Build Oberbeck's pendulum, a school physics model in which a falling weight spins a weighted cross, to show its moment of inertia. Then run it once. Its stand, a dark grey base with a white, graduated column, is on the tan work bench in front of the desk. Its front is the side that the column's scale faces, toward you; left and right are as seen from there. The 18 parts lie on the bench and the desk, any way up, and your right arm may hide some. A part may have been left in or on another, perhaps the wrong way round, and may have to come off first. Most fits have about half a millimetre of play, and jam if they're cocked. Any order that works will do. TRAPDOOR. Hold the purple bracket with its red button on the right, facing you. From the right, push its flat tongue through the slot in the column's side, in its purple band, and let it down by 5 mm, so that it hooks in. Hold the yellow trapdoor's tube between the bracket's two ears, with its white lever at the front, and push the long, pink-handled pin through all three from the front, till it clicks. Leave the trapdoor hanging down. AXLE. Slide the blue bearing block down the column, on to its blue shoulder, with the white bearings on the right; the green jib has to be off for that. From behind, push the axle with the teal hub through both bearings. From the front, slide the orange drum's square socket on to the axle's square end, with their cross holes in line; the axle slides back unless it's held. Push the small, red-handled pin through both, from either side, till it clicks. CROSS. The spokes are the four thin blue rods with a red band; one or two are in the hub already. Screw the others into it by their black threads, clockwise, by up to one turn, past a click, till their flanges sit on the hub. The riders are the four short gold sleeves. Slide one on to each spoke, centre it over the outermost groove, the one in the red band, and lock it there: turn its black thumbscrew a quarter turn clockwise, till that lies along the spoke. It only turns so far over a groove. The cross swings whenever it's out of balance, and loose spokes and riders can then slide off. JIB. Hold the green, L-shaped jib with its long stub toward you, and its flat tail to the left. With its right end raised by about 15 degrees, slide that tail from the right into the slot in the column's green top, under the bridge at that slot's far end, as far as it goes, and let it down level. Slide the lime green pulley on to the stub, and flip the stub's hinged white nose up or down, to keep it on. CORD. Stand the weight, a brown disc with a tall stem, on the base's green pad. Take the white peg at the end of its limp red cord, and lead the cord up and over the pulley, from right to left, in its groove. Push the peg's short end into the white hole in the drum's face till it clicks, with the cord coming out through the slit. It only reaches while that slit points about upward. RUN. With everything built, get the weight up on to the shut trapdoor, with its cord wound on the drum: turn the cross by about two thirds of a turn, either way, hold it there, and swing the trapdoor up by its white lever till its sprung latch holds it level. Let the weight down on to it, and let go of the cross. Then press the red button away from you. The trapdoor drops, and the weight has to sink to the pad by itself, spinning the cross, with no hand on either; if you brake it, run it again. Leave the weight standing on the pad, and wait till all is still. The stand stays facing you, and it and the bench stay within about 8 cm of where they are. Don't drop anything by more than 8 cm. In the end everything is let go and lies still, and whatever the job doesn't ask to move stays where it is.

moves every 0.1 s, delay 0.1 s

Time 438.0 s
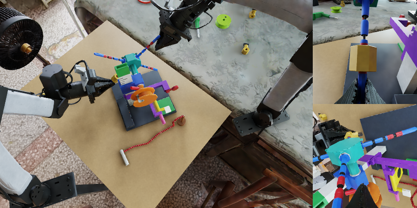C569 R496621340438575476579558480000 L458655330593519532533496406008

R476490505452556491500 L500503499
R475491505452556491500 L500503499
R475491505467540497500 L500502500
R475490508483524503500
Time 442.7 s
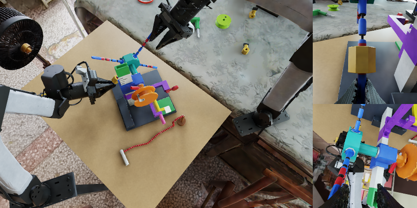C569 R495614339435570471564530429031 L459657329593520530532494405008

R499497514559448523500 L499498501
R498496511561445524500 L500498500
R496495508561443524500 L500498499
R495494505561441525500 L500498499
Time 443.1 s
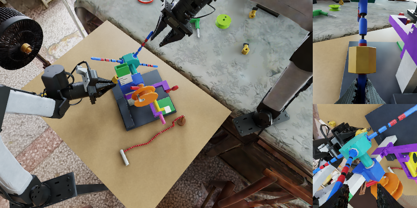C569 R496615343434571476575566490031 L459657329593520531533495406008

R494493503561440525500 L500499498
R494493501560439525500 L500499498
R493493499560439525500 L500499498
R493492497559438524500 L500499498
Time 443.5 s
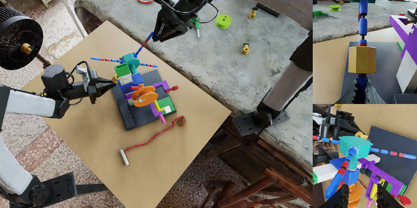C569 R496615345433571478546563562031 L459656329593520531533495406008

R492492494559437524500 L500499498
R493492491558437523500 L500499498
R494494488557436522500 L500500498
R496495484556436521500 L500501497
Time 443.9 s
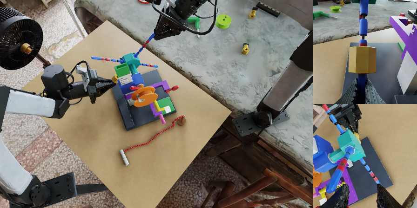C569 R495614348431570482491517598031 L459656330593519532533496406008

R498497482555436519500 L500501497
R499498484555437519500 L501501497
R500499487555438518500 L501502497
R501499489556439518500 L501502497
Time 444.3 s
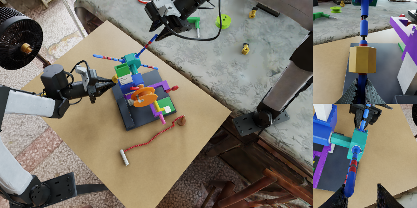C569 R494613346430568478445469577031 L459656330593519532533497406008

R501500489540455513500 L501502497
R502501489523471508500 L501502497
R502501489510484504500 L501502497
R502502489504490501500 L500502498
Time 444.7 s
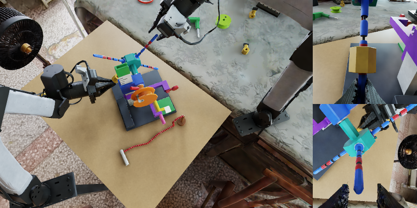C569 R494612346431569477428438532031 L459656330593519532533496406008

R502502489501494500500 L500502498
R502502489499496500500 L500502498
R502502490498497499500 L501502498
R503503492497498499500 L500502498
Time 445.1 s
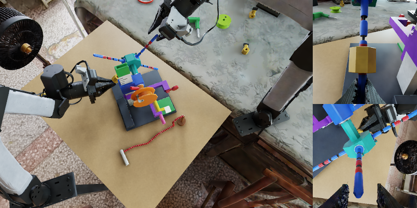C569 R493612345431568476428435525031 L459656329593519532533496406008

R504503494497499498500 L500502499
R504503495497500498500 L500502499
R504503497498501498500 L500502499
R503502498 L500502499
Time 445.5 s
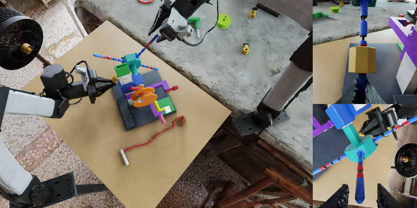C569 R494612343431568474427436525031 L459656329593519531532496406008

R502502499 L500502499
hold
L499502500
L499502500
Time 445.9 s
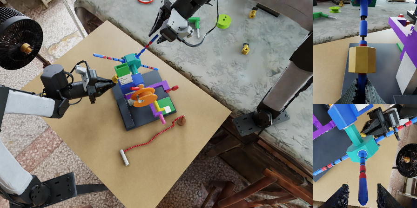C569 R494613343432568473427437525031 L459656329593519531532496405008

hold
hold
hold
hold
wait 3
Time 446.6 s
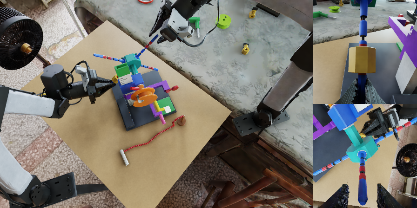C569 R494612343432568474427437526031 L459656329593519531532496405008

R500501500495505498500
R500501500490510496500
R500500500486514495500
R500500501484517494500
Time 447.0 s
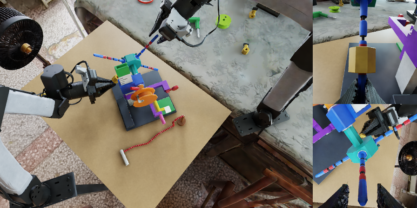C569 R494613343432568473427441535031 L459656329593519531532496405008

R500500501483518493500
R500500501482518493500
R500500501482519493500
R500500502482519493500
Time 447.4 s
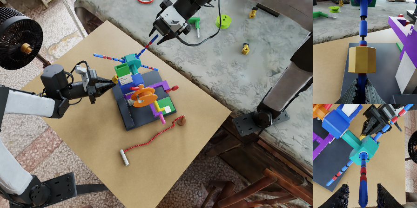C569 R494613343432568473431452554031 L459656329593519531532496405008

R499499503483519494500
R499499503483519494500
R499499503483519494500
R499499503483519494500
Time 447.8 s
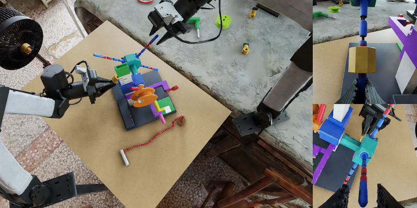C569 R494613343432568473441470575031 L459656329593519531532496405008

R499499503483519493500
R499499503483519493500
R499499503483519493500
R498498504484519494500
